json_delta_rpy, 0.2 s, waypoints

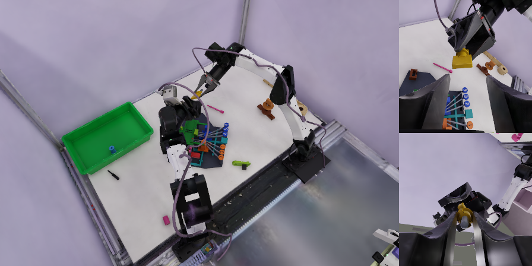R 408 -11 283, -9 89 -44, -86 -29 -42, 23. L 372 45 298, 53 -85 -1, -73 -47 50, 57. Camera -167 411 1055, 45 -33 -83, -60 -80 0

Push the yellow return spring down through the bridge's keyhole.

{"right": {"position": {"x": -0.1, "y": 0.0, "z": 0.0}, "rotation": {"roll": -0.1, "pitch": -0.1, "yaw": -0.2}, "grip": 0.00}, "left": {"position": {"x": 14.8, "y": -15.6, "z": -0.8}, "rotation": {"roll": -1.1, "pitch": 1.2, "yaw": 1.5}}}
